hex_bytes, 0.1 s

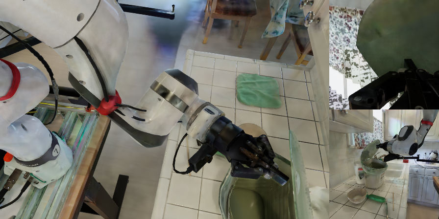R 237 461 139, 71 -6 -71, 71 11 70, 0. Camera 831, 0 83 56, 100 0 0

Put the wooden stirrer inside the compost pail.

87E80876D81687F823D35
